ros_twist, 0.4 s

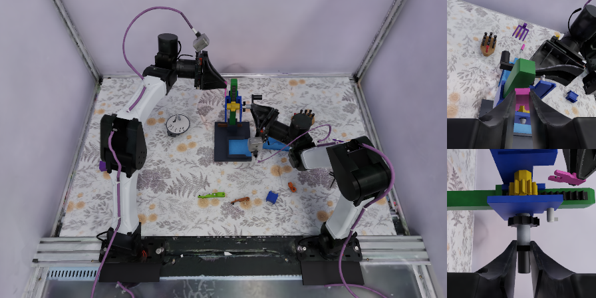R 418 -81 192, 54 84 -2, 2 0 100, 16. L 464 19 274, -1 -99 -10, -95 -2 32, 15. Camera -192 20 958, 51 0 -86, -1 -100 0

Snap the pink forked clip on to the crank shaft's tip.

right_twist: {linear: {x: 0.000, y: 0.000, z: 0.000}, angular: {x: 0.00, y: 0.00, z: 0.00}}
right_gripper: {position: 0.000}
left_twist: {linear: {x: -0.006, y: -0.001, z: -0.030}, angular: {x: -0.01, y: 0.01, z: -0.02}}
left_gripper: {position: 0.000}
